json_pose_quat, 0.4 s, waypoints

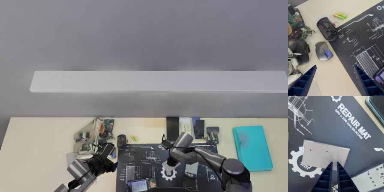R 377 -127 30, -1 1 -100, 72 -69 -1, 8. L 359 236 114, 47 -27 -84, -49 -87 0, 74. Camera 63 22 1362, 48 3 -87, 3 -100 -2
{"right": {"position": [0.377, -0.127, 0.030], "rotation": [0.005, -0.921, -0.391, 0.004], "gripper": 0.008}, "left": {"position": [0.359, 0.236, 0.114], "rotation": [0.073, 0.927, -0.245, 0.274], "gripper": 0.074}}

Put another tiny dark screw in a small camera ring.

{"right": {"position": [0.382, -0.098, 0.023], "rotation": [0.003, -0.921, -0.390, 0.003]}, "left": {"rotation": [0.072, 0.927, -0.245, 0.274], "gripper": 0.076}}
